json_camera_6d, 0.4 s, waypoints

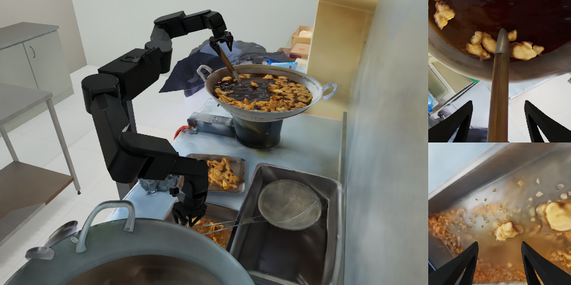R -101 289 1090, -25 89 38, 68 -12 72, 53. L 57 -467 1627, 33 76 56, -82 52 -22, 62. Camera 924, 0 -83 -56
{"right": {"position": [-0.101, 0.289, 1.090], "rotation": [-0.685, -0.441, 0.580, 0.684, -0.116, 0.721], "gripper": 0.053}, "left": {"position": [0.057, -0.467, 1.627], "rotation": [0.462, 0.392, -0.795, -0.824, 0.521, -0.223], "gripper": 0.062}}

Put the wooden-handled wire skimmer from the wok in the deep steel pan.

{"right": {"position": [-0.101, 0.289, 1.090], "rotation": [-0.685, -0.441, 0.580, 0.684, -0.115, 0.721], "gripper": 0.055}, "left": {"position": [0.075, -0.420, 1.662], "rotation": [0.457, 0.440, -0.773, -0.848, 0.479, -0.229], "gripper": 0.064}}
